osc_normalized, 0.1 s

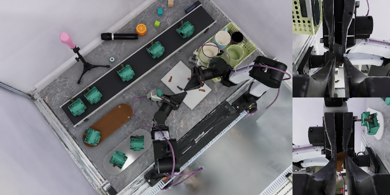R 245 -33 166, 39 92 -2, -4 -1 -100, 13. L 230 -3 168, 35 -94 -2, 2 -2 100, 10. Camera 138 300 1402, 15 -12 -98, -62 -78 0

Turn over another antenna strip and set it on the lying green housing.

[0.000, 0.000, 0.000, 0.000, 0.000, 0.000, 0.39, 0.000, 0.000, 0.005, -0.003, -0.005, 0.000, 0.87]
